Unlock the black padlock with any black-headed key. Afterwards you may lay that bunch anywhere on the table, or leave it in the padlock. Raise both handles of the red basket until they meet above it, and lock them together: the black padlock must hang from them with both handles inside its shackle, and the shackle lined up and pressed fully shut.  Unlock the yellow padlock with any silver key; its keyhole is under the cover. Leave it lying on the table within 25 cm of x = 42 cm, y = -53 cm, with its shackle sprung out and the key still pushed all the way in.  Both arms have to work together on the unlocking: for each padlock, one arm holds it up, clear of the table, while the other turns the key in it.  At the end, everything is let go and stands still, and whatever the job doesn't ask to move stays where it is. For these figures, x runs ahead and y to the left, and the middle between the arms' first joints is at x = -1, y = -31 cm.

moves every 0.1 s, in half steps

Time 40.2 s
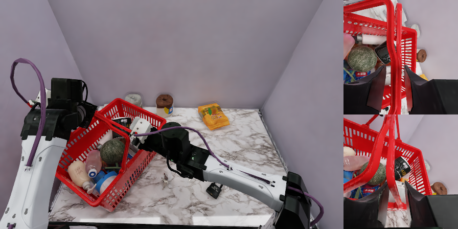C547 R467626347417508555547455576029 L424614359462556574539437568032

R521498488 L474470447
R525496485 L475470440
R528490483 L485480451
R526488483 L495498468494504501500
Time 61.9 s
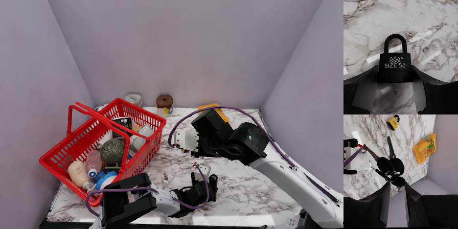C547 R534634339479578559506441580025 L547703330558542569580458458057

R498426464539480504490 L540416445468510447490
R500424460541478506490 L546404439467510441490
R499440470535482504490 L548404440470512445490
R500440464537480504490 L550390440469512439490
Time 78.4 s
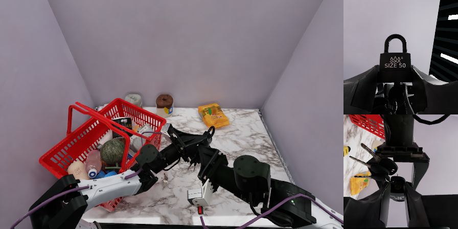C547 R522624325431534564462408508025 L530622335582471549466406501057

R509494505 L501496494
R509494505 L501496494
R509494505 L501496494
R509496505 L501496494
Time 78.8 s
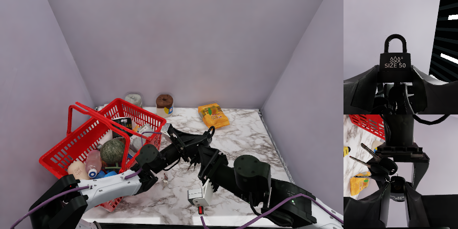C547 R522624325430534563462408508025 L530622335582471549466406501057

R509496505 L499496494
R507496505 L499496494
R507496507502506502490 L500496496
R507496507502506502490 L500496496
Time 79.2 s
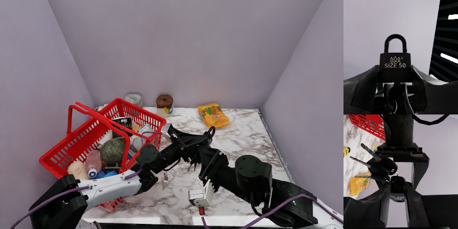C547 R523624325430533563463408507025 L531622335583471548466406501057

R507496507502506502490 L500496498
R505496508502506502490 L500496498
R505496508502506502490 L500496498
R505496508502506502490 L500496498
R505496508 L500496498
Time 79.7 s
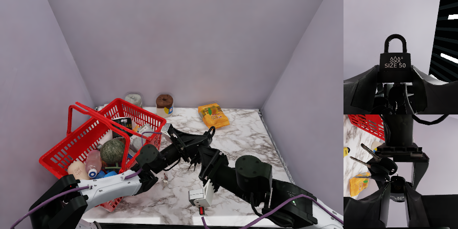C547 R523624325429533563463407507025 L531621335583471548466406501057

R505496508 L500496498
R505496508
R505498506
R505500506
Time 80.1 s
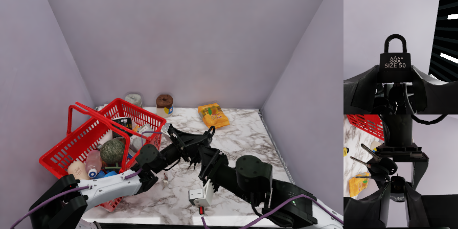C547 R522623325429532563464407507025 L531621335582470548466406501057

R507500505
R507500505
R505502508500506496490
R505504508500506496490
R507504509500506496490
R509502513500506496490
R510502515500506496490
R512502517500506496490
R512502517500506496490
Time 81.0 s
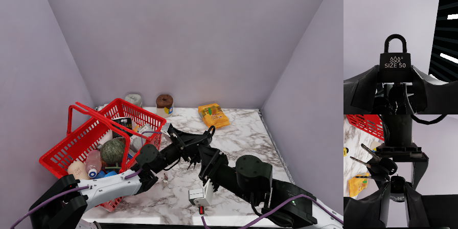C547 R522623325429532563464407506025 L530621335582470549466406501057

R512502517500506496490 L500502496
R512502515500508496490 L500502496
R512502515500508496490 L502502496
R512502515500508496490 L501502494
R512502515500508496490 L501502494
R512502515500508496490 L501502494
R512502515500508496490 L501502494
R512502515500508496490 L501502494
R512502515500508496490 L502502496
R512502515500508496490 L501502494
R512502515500508496490 L501502494
R512502515500508496490 L501502494
R509502513507504507490 L501502494
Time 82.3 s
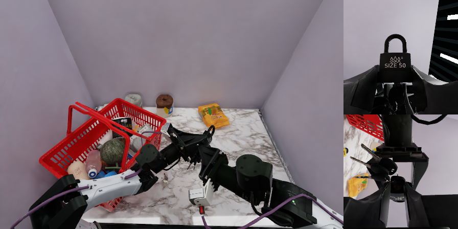C547 R522623325429532562464407506025 L530621336582470549466406501057

R509502511514502519490 L501502494
R509500511521500530490 L501502494
R509498509524496534490 L501502492
R509498509515498525490 L501500492
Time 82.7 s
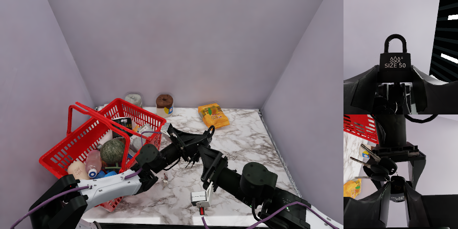C547 R522624325423515563477403495025 L530621336582471549466406501057

R507498509507502513490 L501500494
R507498511501504506490 L501498492
R507498511 L501498492
R507498511 L501498492
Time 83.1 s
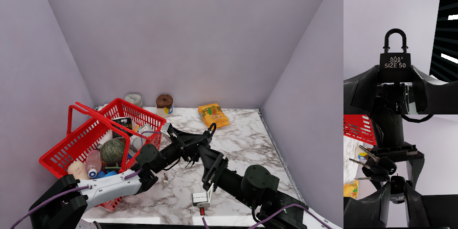C547 R522624325422511562480402493025 L530621336582471549466406500057

R507498509 L501498492
R507498509 L501500492
R507500511 L501500494
R507500511 L501500492
R507500511 L501500492
R507500509 L501500494
R507500511 L501500492
R507500511 L501500492
R507500509491508491490 L501500492
R505502510486510481490 L501500492
R505502510479514472490 L501500494
R507502507474516467490 L501500492
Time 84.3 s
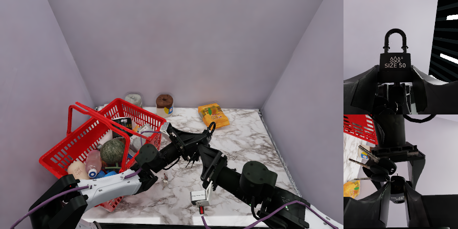C547 R522623326424518563474403497025 L530620336581469550465406500057

R511506507479514474490 L505504489
R513510505486510481490 L507508489498506502490
R512512501491508489490 L509510489498506502490
R510512499493508491490 L509510489498506502490
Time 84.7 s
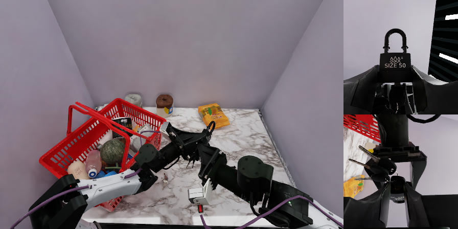C547 R521622326427526563468405502025 L529620336581469550464407499057

R508514495493508491490 L509510489498506502490
R506514495493508493490 L507510489498506502490
R503514494493508493490 L507510491498504502490
R501514492493506493490 L505510493
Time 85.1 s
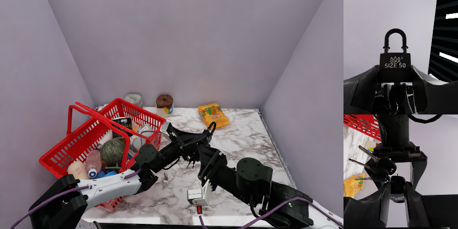C547 R522622325428526565467405502025 L530620336582469549464407499057

R499516490491504493490 L506510495
R497516490491502493490 L504510496
R497516490491500493490 L502510498
R497516492491500493490 L502508500
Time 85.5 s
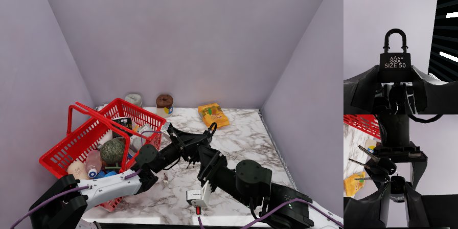C547 R522622325430526566467406502025 L530620335582469548465406499057

R497516492491500495490 L502508500
R495516492491498493490 L502508500
R495516492491498493490 L502508500
R495514494491498495490 L500508502
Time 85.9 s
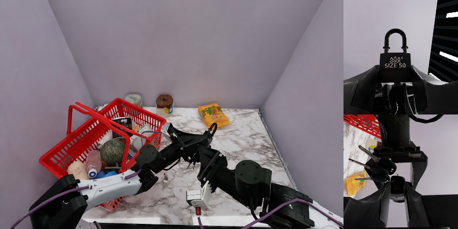C547 R522623325430527566467406504025 L530620335582469548465406500057

R495514494493498495490 L500508502
R495512494496498496490 L500506502
R495510494
R496506496
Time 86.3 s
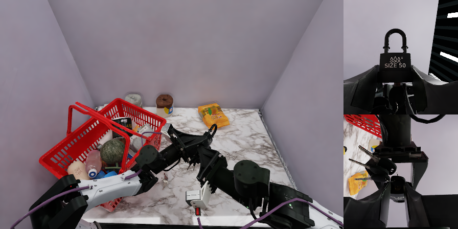C547 R522623324431529566466406505025 L531621334583470547465406500057

R496506496 L498500504
R496506496 L498498504
R496506496 L498500504
R496506496 L498498504
R496506496
R496506498 L498498504
R496506498
R496506498
R496506496
R496506498495498494490
R496506498493500489490
R498504498493500489490
R500498496495500494490 L498498504
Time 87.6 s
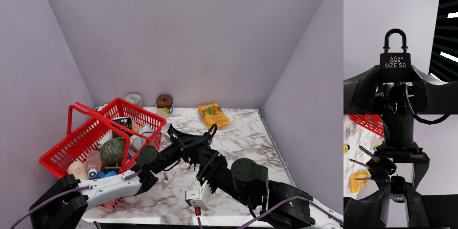C547 R522624325433533566462408508025 L530621335583470548466406500057

R502498496
R498502496
R500502496
R498500496
R498500496
L500496500
L500496500
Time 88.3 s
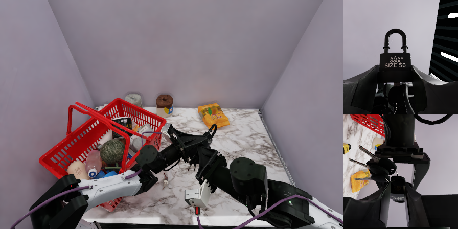C547 R522624325434535566461408509025 L531622335583470547466406501057

L500496500
L500496500
L500496500
L500496500
R500500498496500496490 L500496502
R500500498493500491490 L498496502
R498500498493500491490 L498496502
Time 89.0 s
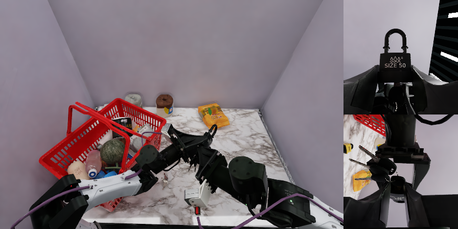C547 R522624325435538566459410511025 L531622335583470547466406501057

R500500498497500494490 L498496502
L498496502
L498496502
L498496502
L498496502
L498496502
L498496502
L498496502
L498496502
L498496502
L498496502
hold
R498500498505498506490
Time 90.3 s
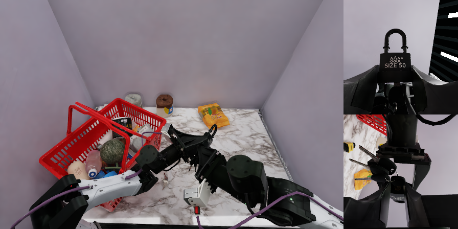C547 R522624325436539566458410512025 L531622334583470547466406501057

R496502496509496513490
R493502495509496513490
R491502493505496508490 L498498502
R489502493 L496496504
